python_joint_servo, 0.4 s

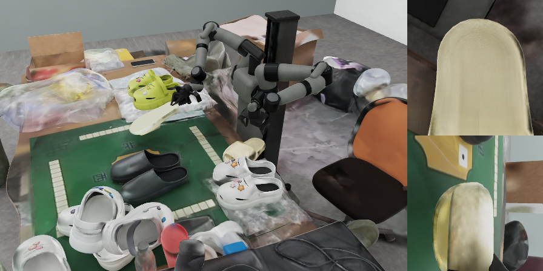R joints -109 50 -104 -127 28 21 19, 417 15 142, 78 54 -32, 35 5 94, 7. L joints -83 129 -75 -133 22 -67 -99, 111 284 111, -21 -17 -96, -50 87 -5, 89. Camera 798 1497 1013, -28 -78 -56, -94 34 0
right.servo_j([-1.908, 0.866, -1.810, -2.209, 0.489, 0.375, 0.332])
right.gripper.move(0.007)
left.servo_j([-1.449, 2.252, -1.303, -2.320, 0.386, -1.172, -1.727])
left.gripper.move(0.089)

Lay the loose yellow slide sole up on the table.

right.servo_j([-1.617, 0.908, -1.726, -2.282, 0.272, 0.546, 0.338])
right.gripper.move(0.000)
left.servo_j([-1.352, 2.303, -1.219, -2.349, 0.368, -1.209, -1.667])
left.gripper.move(0.090)
